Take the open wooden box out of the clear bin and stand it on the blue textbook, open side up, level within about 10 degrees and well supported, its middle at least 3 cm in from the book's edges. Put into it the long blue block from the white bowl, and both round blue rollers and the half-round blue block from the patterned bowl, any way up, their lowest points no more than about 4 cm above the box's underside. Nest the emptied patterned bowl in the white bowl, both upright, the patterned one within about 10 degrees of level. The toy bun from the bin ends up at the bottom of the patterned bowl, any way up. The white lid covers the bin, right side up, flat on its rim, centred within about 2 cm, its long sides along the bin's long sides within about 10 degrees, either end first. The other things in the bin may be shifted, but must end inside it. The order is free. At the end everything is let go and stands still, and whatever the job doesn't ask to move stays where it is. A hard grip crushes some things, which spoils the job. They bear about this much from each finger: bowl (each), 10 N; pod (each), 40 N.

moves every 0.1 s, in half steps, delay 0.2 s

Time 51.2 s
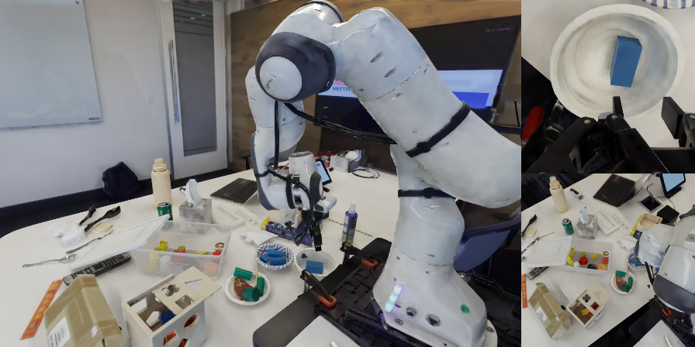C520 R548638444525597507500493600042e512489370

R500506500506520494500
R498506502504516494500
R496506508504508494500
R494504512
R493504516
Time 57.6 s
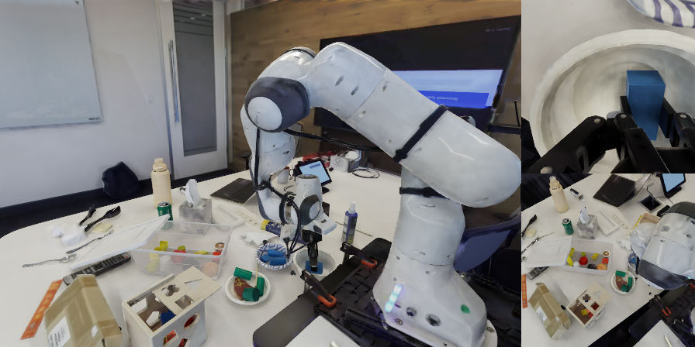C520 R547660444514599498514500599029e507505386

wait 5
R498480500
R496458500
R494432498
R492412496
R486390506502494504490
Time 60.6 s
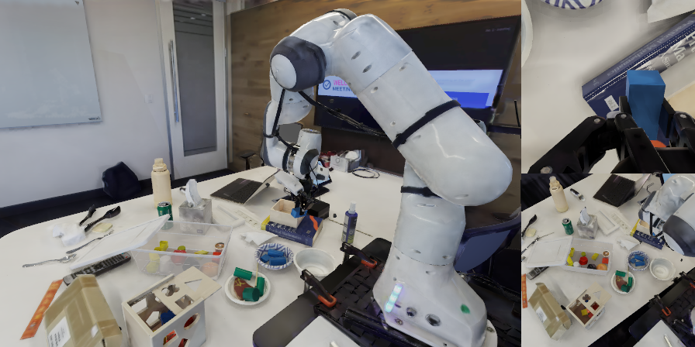C520 R537628490497599517446484583029e523486398

R475518605512460502490
R475520593510464502490
R473524595508462504490
R473524593508464504490
R471526589508464504490
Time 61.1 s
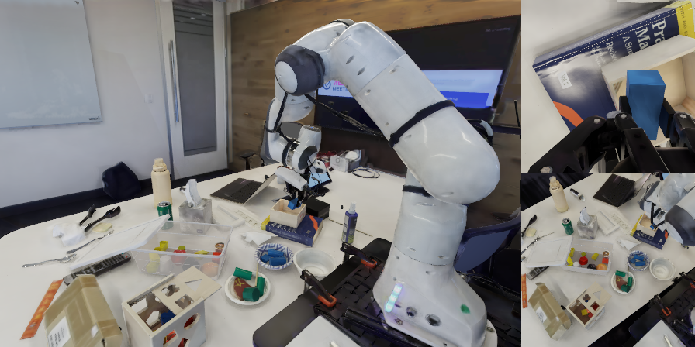C520 R534626506491597522430479568029e526489406

R474526569506474502490
R476530559506478502490
R478532551506480502490
R475532547506480502490
R479530545504482502490
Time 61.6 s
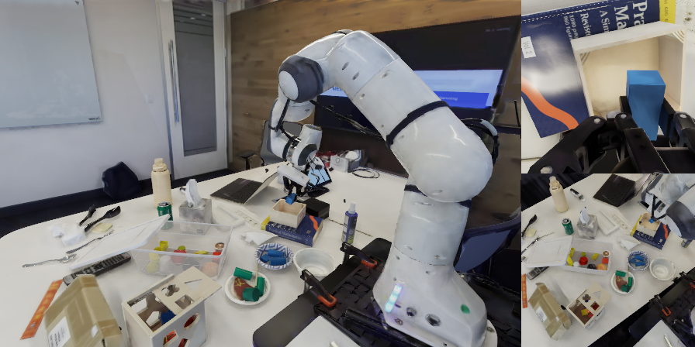C520 R532626517486596523420475555029e529493413

R481530541504484502490
R481528537504486502490
R481528533504486502490
R481528531502486502490
R481528531502488502490
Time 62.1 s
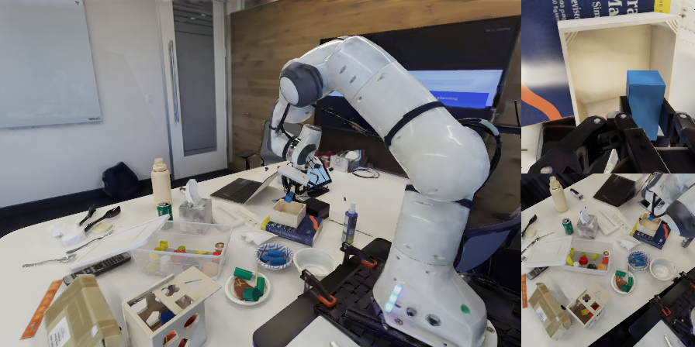C520 R531627523483596524416474547029e530495416

R483528525502490502490
R485528518502492502490
R486530512
R486528510
R486528508
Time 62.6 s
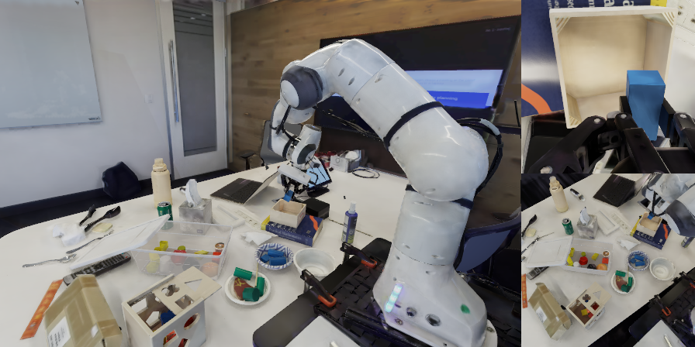C520 R530627526482595524414473543029e531497418

R486526508
R488524508
R494518508
R498510506
R500502504
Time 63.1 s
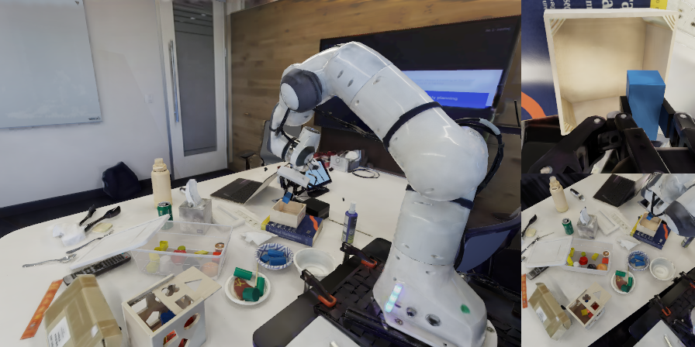C520 R529630526481595524413472541029e531499419

R500496502
R500494500
R500494498
R500496496
R502496496
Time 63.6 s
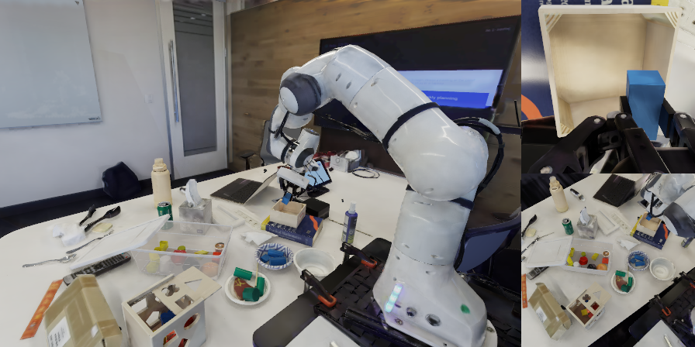C520 R528631528481595524413472541029e531501420

R502496496
R502496496
R502496496
R502496496
R502496496
R502496496
R502496496
R502496496
R502496496
R500498496
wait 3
